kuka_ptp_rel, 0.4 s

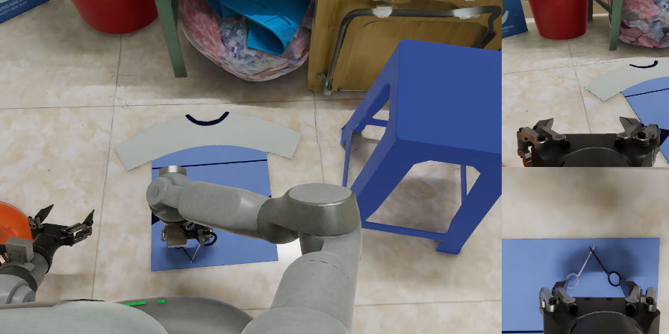R joints -13 74 -66 64 -56 25 -53, 384 -47 15, 0 0 -100, -4 100 0, 77. L joints 83 -74 -23 -93 -11 12 0, 435 214 138, 82 -13 -56, -17 -99 -2, 97. Camera 24 -187 1167, 44 -2 -90, -4 -100 0

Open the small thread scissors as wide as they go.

R: PTP_REL {A1 0.09, A2 -0.29, A3 0.25, A4 0.61, A5 0.19, A6 -0.22, A7 -0.40}
R: GRIP(56.7)
